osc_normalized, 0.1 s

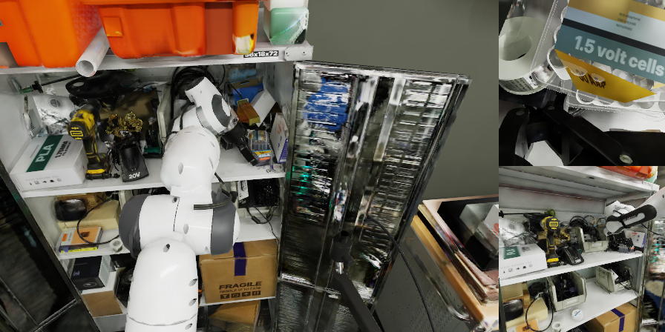R 767 -198 335, 11 -49 -86, -97 -24 1, 83. Camera -164 -149 1011, 79 -3 -61, -5 -100 0

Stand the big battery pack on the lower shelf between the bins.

[0.002, -0.015, 0.000, -0.035, -0.012, -0.001, -1.00]
